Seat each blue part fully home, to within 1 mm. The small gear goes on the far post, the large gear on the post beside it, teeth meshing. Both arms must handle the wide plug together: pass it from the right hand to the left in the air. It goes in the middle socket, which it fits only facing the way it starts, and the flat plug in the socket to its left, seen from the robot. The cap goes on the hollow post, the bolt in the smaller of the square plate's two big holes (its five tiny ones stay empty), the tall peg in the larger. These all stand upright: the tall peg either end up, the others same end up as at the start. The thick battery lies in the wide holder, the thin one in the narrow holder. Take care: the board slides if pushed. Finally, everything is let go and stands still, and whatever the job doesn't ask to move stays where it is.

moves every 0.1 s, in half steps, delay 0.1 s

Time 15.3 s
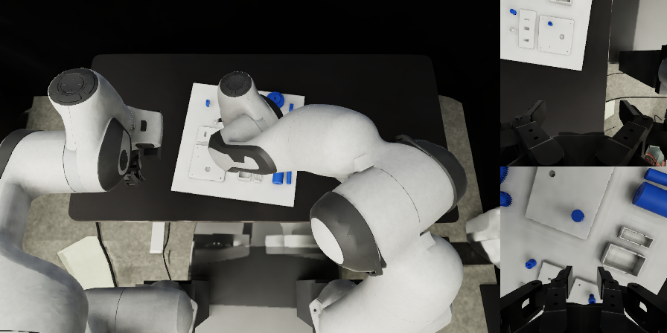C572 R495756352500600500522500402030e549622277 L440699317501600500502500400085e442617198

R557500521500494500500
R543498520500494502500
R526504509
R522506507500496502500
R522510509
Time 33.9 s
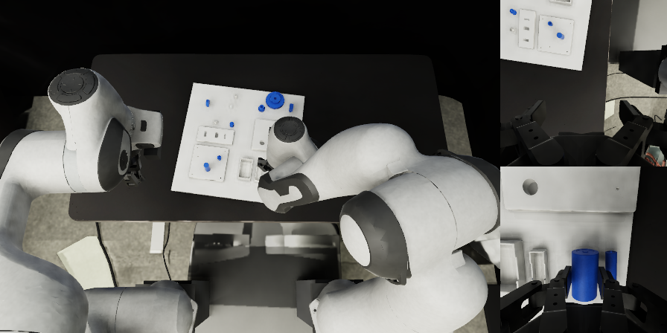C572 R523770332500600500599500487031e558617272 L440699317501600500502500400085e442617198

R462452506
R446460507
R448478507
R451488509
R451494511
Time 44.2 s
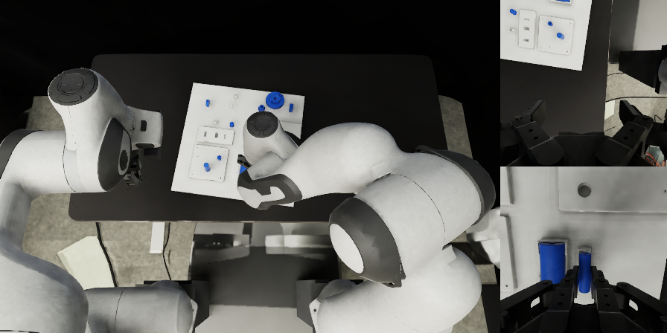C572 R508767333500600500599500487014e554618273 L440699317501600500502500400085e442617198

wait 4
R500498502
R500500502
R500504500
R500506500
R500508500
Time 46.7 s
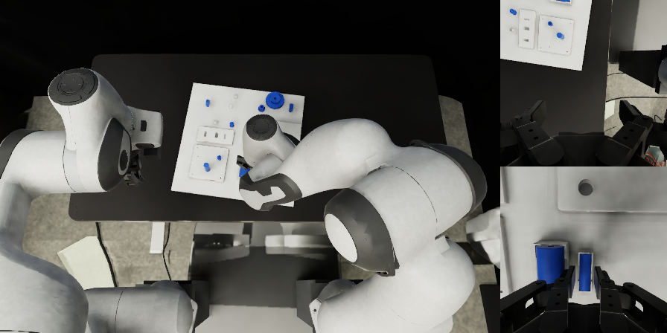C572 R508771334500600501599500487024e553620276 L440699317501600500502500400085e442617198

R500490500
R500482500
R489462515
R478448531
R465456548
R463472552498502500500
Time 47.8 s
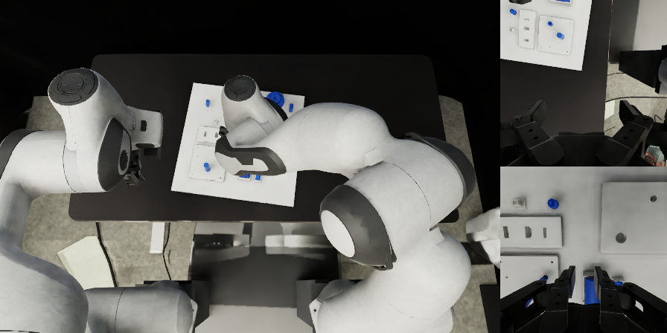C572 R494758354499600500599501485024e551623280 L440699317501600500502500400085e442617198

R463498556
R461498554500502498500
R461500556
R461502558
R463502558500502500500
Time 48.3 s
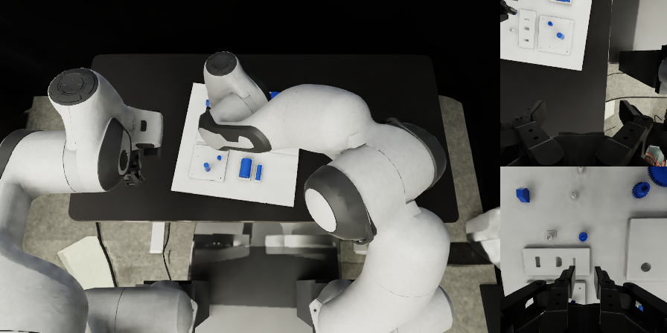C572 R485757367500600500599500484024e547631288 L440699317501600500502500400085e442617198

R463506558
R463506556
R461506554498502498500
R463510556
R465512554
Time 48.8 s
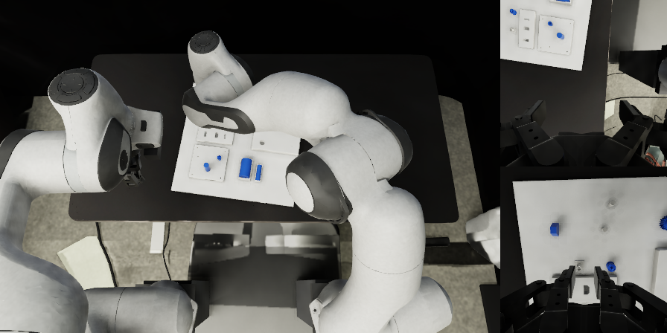C572 R475758381500600500598500482024e542642297 L440699317501600500502500400085e442617198

R469514546
R476510535
R483510525500502500500
R489514517
R491516514
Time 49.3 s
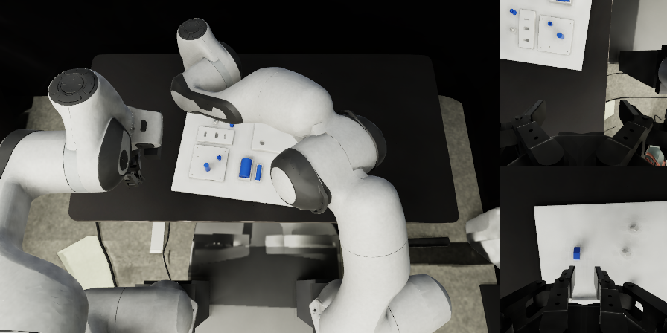C572 R468761391500600500598500481024e536653302 L440699317501600500502500400085e442617198

R491512514
R491508512
R493510510
R495510510
R498510508
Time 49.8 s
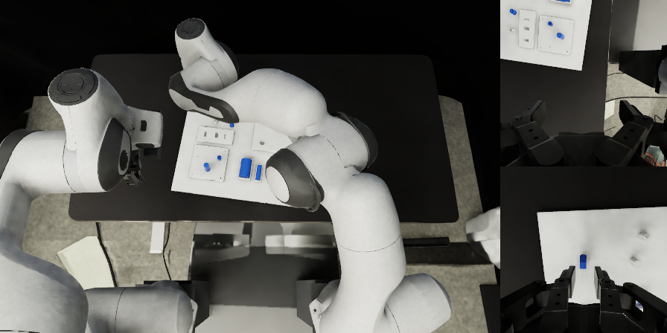C572 R466764393500600500598500481024e535658304 L440699317501600500502500400085e442617198

R498510502
R500508500
hold
hold
hold
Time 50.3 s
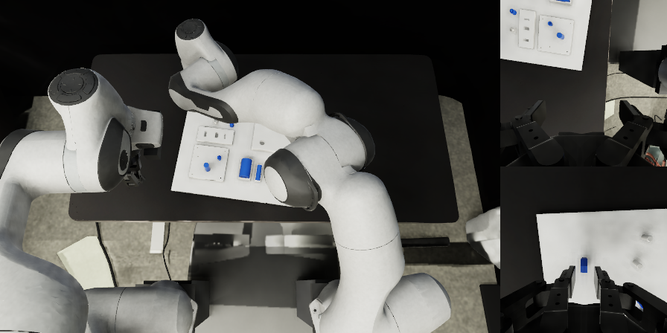C572 R466765394500600500598500481024e534660305 L440699317501600500502500400085e442617198

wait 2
R498510500
R496516502
R498514502
R500510502
R500510500
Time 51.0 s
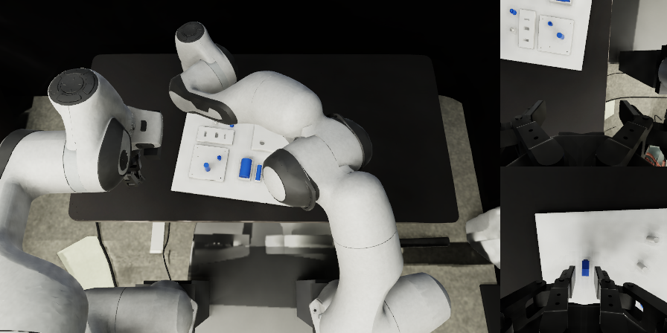C572 R466768394500600500598500481024e533662305 L440699317501600500502500400085e442617198

R500514500
R500514500
R500508502
R500504502
R500504502500500500476
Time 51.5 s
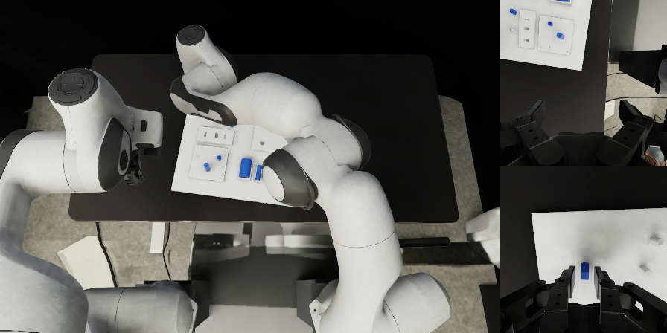C572 R466770394500600500598500481024e533663305 L440699317501600500502500400085e442617198

R500504500500500500476
R500500500500500500479
R500498500500500500489
R500500500500500500491
R500500500500500500491
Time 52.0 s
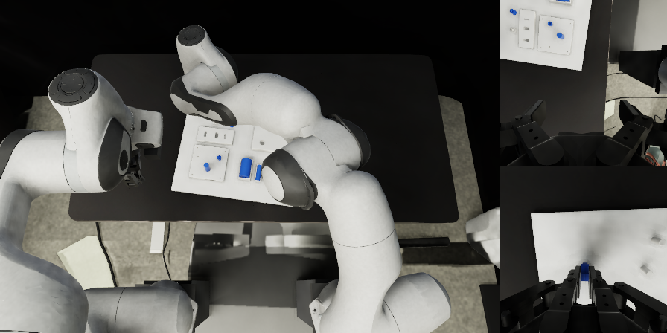C572 R466771394500600500598500481009e533662305 L440699317501600500502500400085e442617198

R501484488500498500491
R499466476
R499462450
R498474434500498500491
R499492440
R499496444500498502491
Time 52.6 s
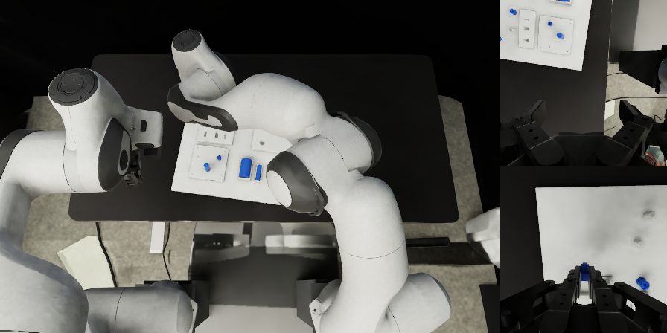C572 R465765384500600500599500483009e535652301 L440699317501600500502500400085e442617198

R501496448500496500491
R501496444
R500498462
R501502474
R501508478500498500491
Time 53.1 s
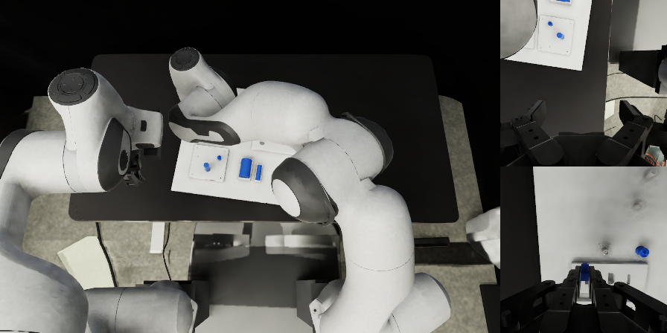C572 R465764372500600500599500485009e536644296 L440699317501600500502500400085e442617198

R499508476
R499504480
R501500484
R501502486
R500508492
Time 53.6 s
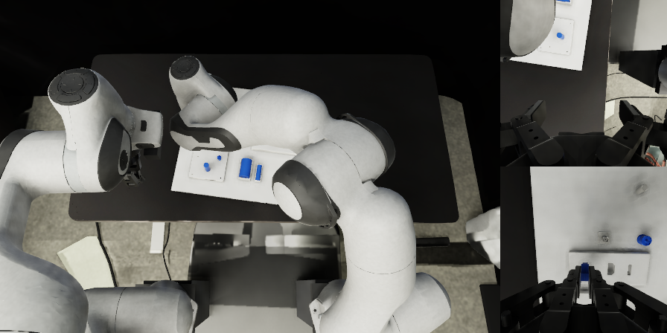C572 R465766367500600500599500486009e536643295 L440699317501600500502500400085e442617198

R500512498
R500512502
R500508502
hold
hold
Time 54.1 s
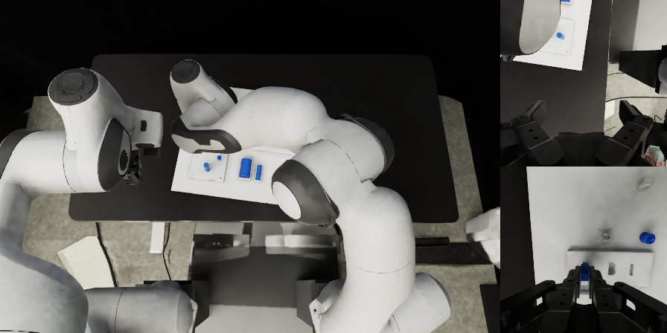C572 R465768367500600500599500487009e536643295 L440699317501600500502500400085e442617198

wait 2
R500502498
hold
R500504498
R500506500
R500508500
R500508500
R500508500
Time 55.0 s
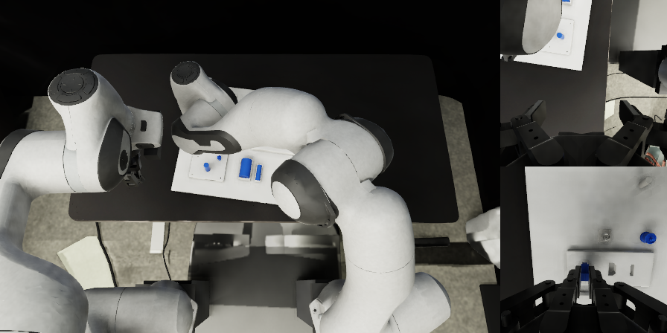C572 R465769367500600500599500486009e536644296 L440699317501600500502500400085e442617198

R500510500
R498512500
R498514500
R498508502
hold
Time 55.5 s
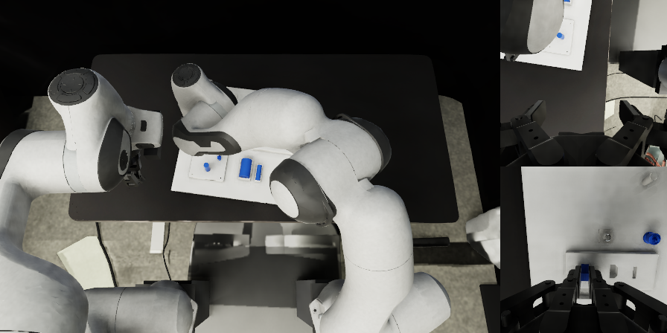C572 R465771366500600500599500486009e535645296 L440699317501600500502500400085e442617198

hold
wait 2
R500500500500500500514
R500498500500500500510
R500498500500500500510
hold
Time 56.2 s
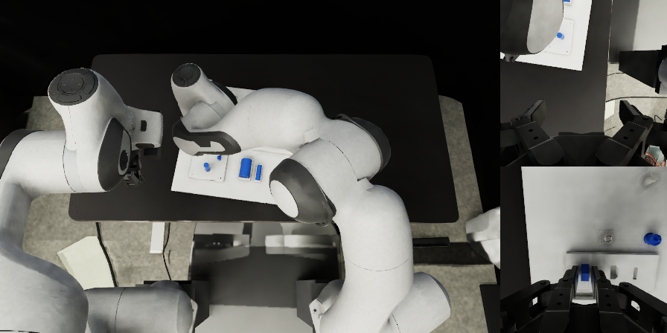C572 R465771367500600500599500486019e535645296 L440699317501600500502500400085e442617198

hold
hold
hold
R500478500
R500456500
R528452508500512500500
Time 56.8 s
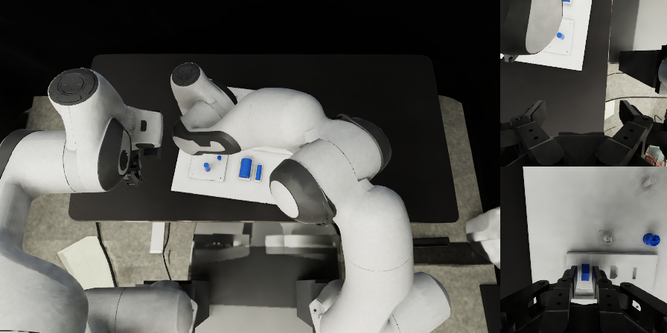C572 R464769367500600500599500486019e536644296 L440699317501600500502500400085e442617198

R555468515498524502500
R547494513500516502500
R537500514500516502506
R534498510500520500506
R547496517500520500505
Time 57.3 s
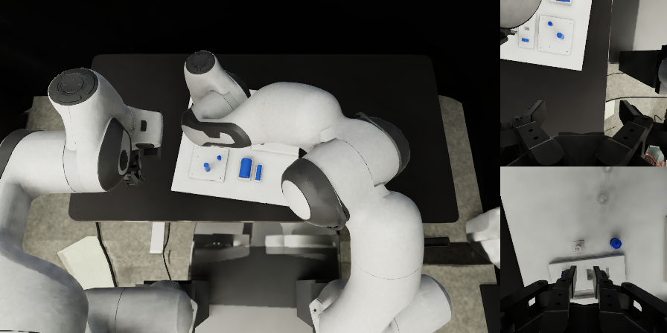C572 R476763371500600500595500468025e541639294 L440699317501600500502500400085e442617198

R533498512500512502500
R516504503500508502500
R516506503500510500500
R522506507500510500500
R518504507500506500500
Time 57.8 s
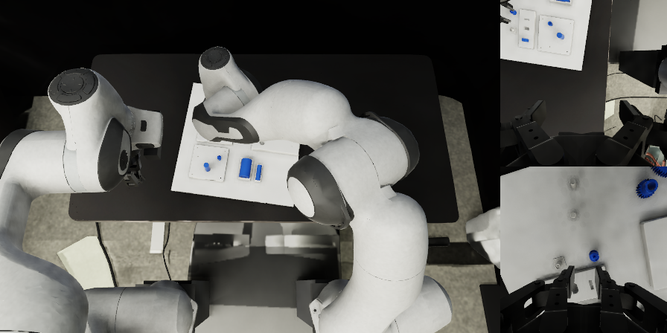C572 R483764373500600500591500459026e543638294 L440699317501600500502500400085e442617198

R512502503500506502500
R510502505502506502500
R514502505502506500500
R508502500
R502502498
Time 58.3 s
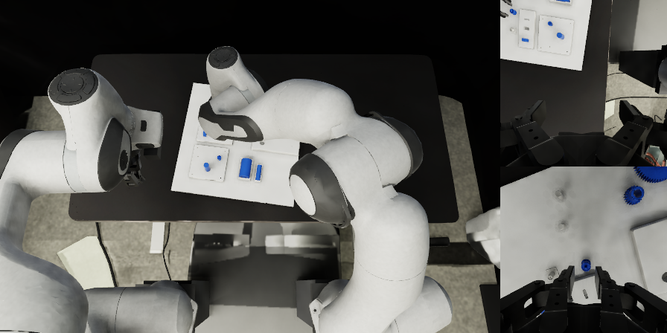C572 R486765375500600500589500454026e544638294 L440699317501600500502500400085e442617198

R498506498
R502506500
R500504502
hold
hold
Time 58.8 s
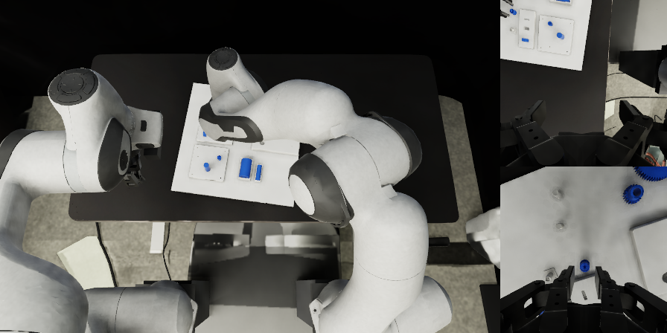C572 R486766375500600500589500453026e543638295 L440699317501600500502500400085e442617198

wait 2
R502510502
R502516502
R500516502
R498512500
R498510500
R500514500
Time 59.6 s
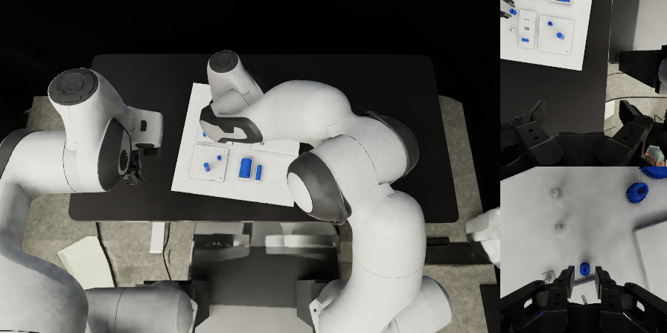C572 R486769375500600501589500454026e543640296 L440699317501600500502500400085e442617198

R500516502
R500510502
R498506502
R498504500500500500475
R500504500500500502475
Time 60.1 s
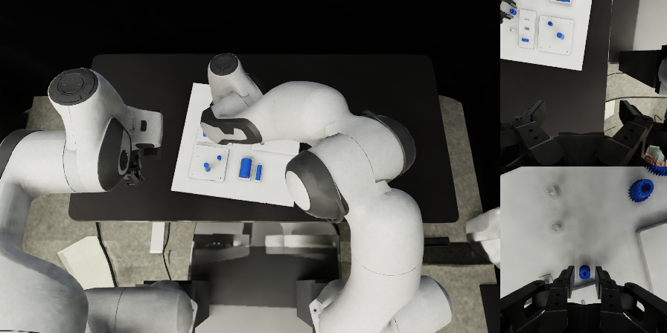C572 R486772375500600501589500454024e542641297 L440699317501600500502500400085e442617198

R500502500500500502478
R500500500500500500487
R500500498498500500488
R500500498498500500488
R500500500500500500488
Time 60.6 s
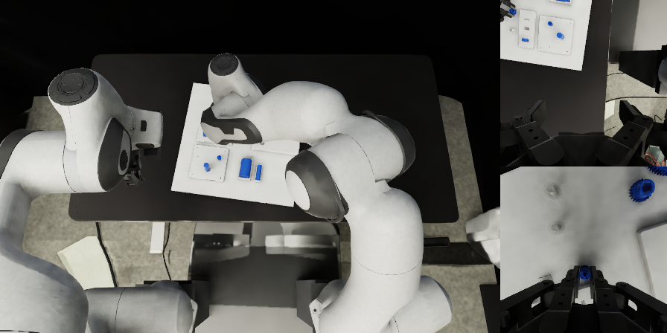C572 R486772375500600500588500453012e542641297 L440699317501600500502500400085e442617198

hold
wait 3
R492478502500510500490
R482456503500520500490
R466452502498526500490
R460468502498528500490
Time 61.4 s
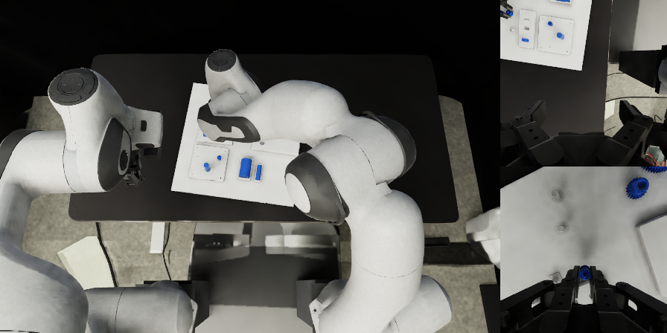C572 R483767375499600501583501445012e542640295 L440699317501600500502500400085e442617198

R468490504500522498490
R476500507500516498490
R478500507500516500490
R478502505500514500490
R484504503500512500490
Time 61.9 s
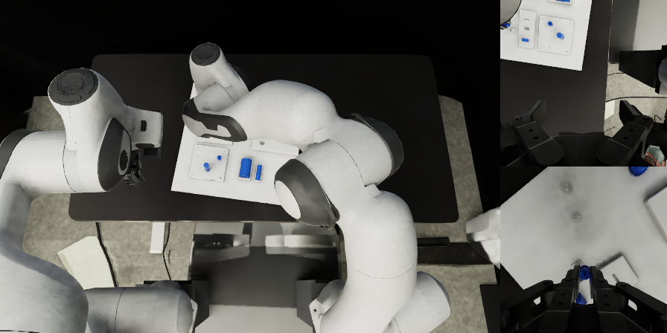C572 R475764376499600501572501430012e537641294 L440699317501600500502500400085e442617198

R486502503500510500490
R490500503500508500490
R496506502
R498512500
R500514502
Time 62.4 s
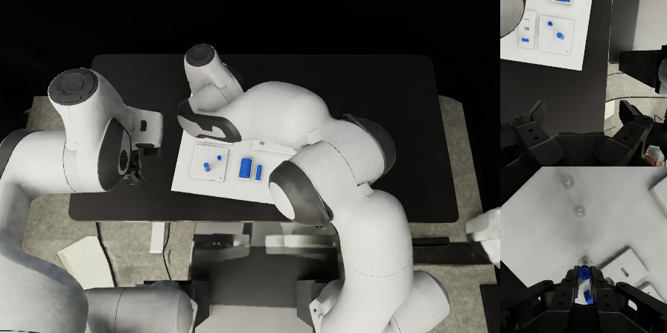C572 R473765377500600501567501426012e535643295 L440699317501600500502500400085e442617198

R500506502
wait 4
R500500500
hold
R500504500
R500506500
R500508500
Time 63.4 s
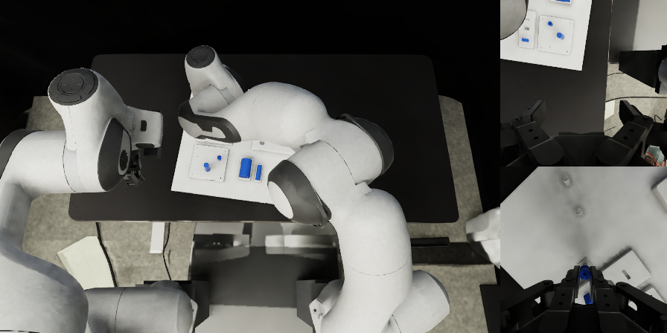C572 R473767377500600501567501426012e535644295 L440699317501600500502500400085e442617198

R498508500
R498510502
R498512502
R498510502
R500506502
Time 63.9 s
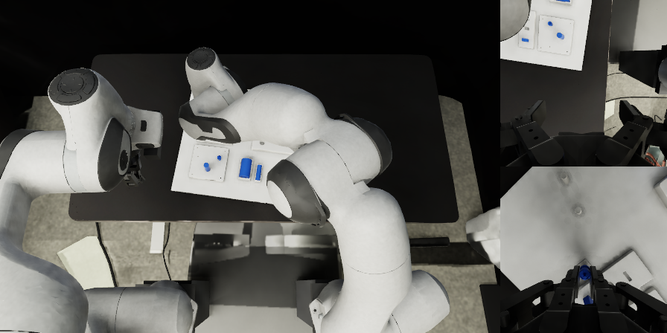C572 R473769377500600501567501426012e535645296 L440699317501600500502500400085e442617198

hold
hold
R500500502500500500514
R500498502500500500511
R500498502500500500511
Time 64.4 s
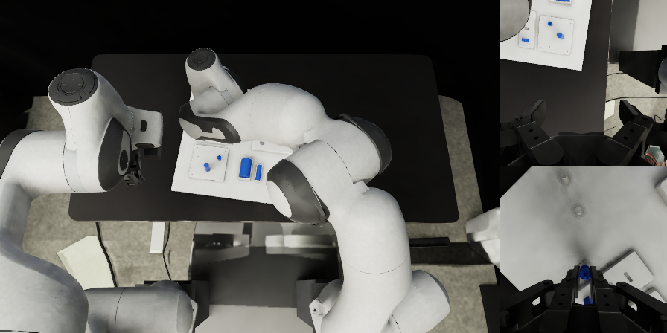C572 R473769377500600501567501426016e535645296 L440699317501600500502500400085e442617198

hold
hold
hold
R500478500
R500458498
R524454505500512500500
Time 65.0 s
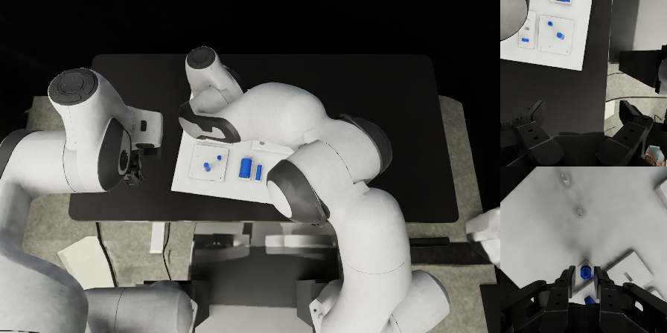C572 R473767377500600501567501426023e535644296 L440699317501600500502500400085e442617198

R547468511498524500500
R567492520500530500500
R565496520500532502500
R559496515500532502507
R561498515500530500507
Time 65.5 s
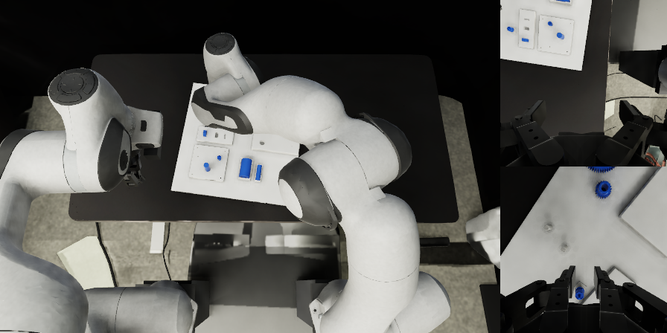C572 R486761382500600500547501411024e540639294 L440699317501600500502500400085e442617198

R563502519500530500505
R561504519500532500500
R536502510500518502500
R530502508500514500500
R530506506500518500500
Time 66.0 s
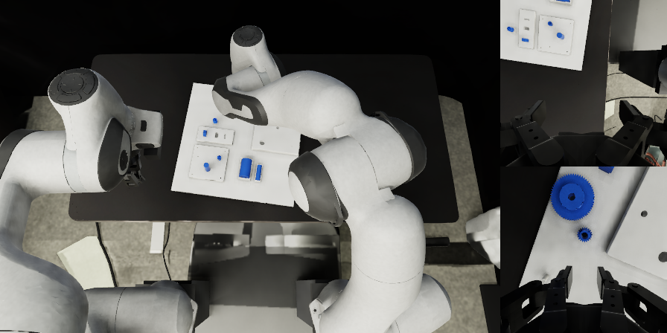C572 R500761386500600500524500403030e544638294 L440699317501600500502500400085e442617198

R541506512500518500500
R524504507502512502500
R512506505502508502500
R510510503500510500500
R518512505500510500500
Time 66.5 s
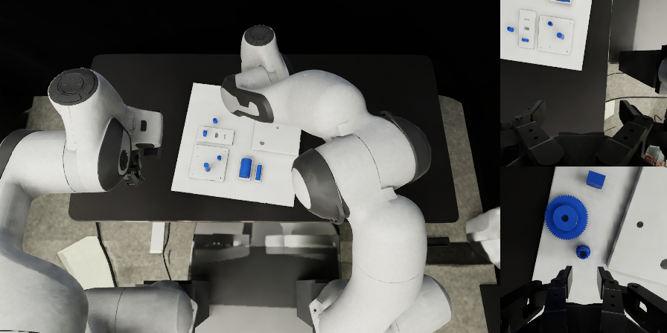C572 R507763388500600500511500401030e545638295 L440699317501600500502500400085e442617198

R514510507500506500500
R508508504500506500500
R510508505500508500500
R508506504
R504508502
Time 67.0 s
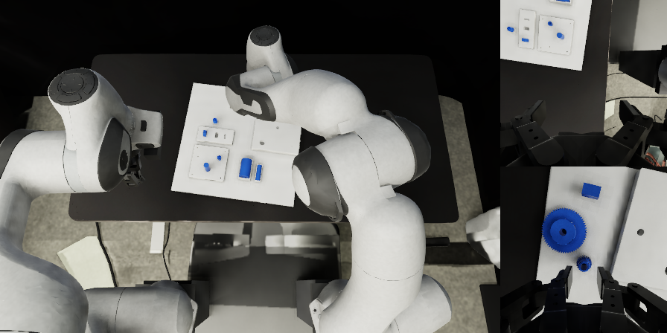C572 R510765389500600500504500400030e546639296 L440699317501600500502500400085e442617198

R498508502
R498508500
R498504502
hold
hold
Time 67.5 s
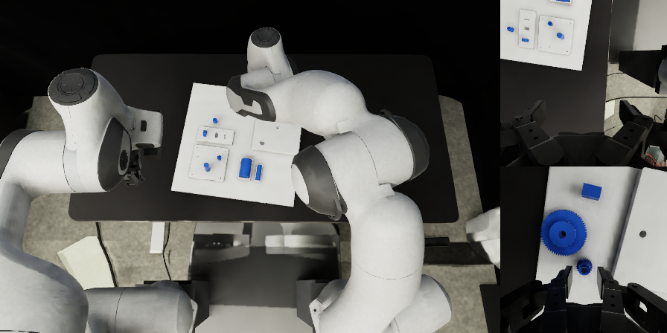C572 R511767389500600500504500400030e545640297 L440699317501600500502500400085e442617198

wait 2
R500508500
R500512500
R500516500
R500514502
R500510502
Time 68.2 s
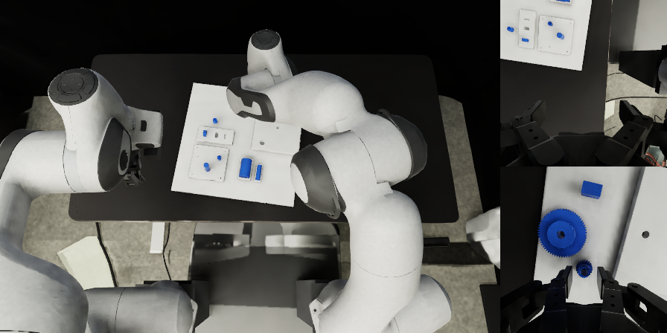C572 R511769389500600500504500400030e545641297 L440699317501600500502500400085e442617198

R500508502
R500506502
R500504502500500500470
R500502502500500500470
R502500502500500500473
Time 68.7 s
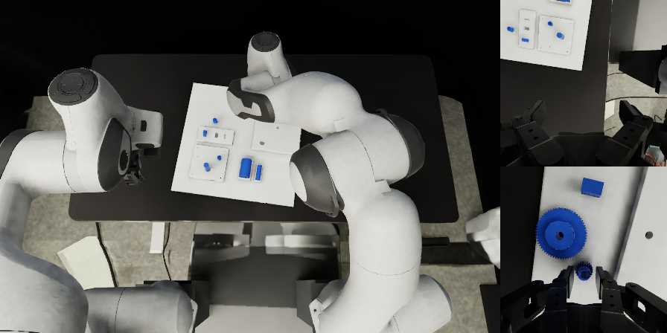C572 R511771389500600500504500400022e545642298 L440699317501600500502500400085e442617198

R502500502500500500482
R502500500500500500486
R500500500500500500486
R500500500500500500486
R492482504500510500490
R486462507500520500490
R475456511500528500490
